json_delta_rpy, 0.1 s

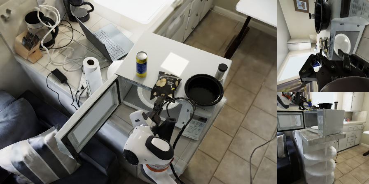R 650 62 346, 92 -18 -34, -33 5 -94, 69. Camera 79 33 1322, 52 13 -84, 24 -97 0

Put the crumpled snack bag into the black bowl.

{"arm": {"position": {"x": 0.1, "y": -0.1, "z": -2.8}, "rotation": {"roll": 0.0, "pitch": -0.2, "yaw": -0.1}, "grip": 0.80}}
